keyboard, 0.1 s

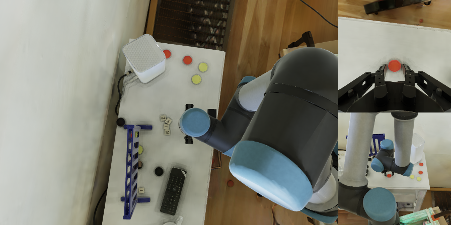R 69 1069 27, 0 100 0, -2 0 -100, 40. Camera 1088, 0 100 7, 100 0 0

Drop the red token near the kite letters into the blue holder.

> d1 r1 x9
